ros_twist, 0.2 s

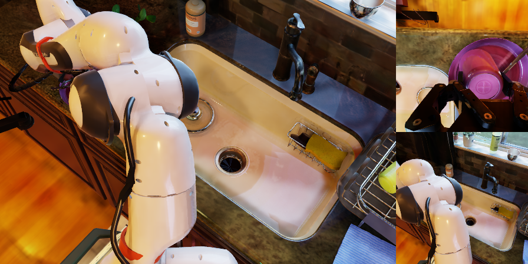R 278 626 78, -2 -2 -100, -4 100 -2, 62. Camera -97 -155 1084, 40 35 -85, 66 -75 0

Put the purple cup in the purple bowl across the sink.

twist: {linear: {x: 0.001, y: 0.002, z: -0.026}, angular: {x: 0.00, y: 0.00, z: 0.00}}
gripper: {position: 0.022}
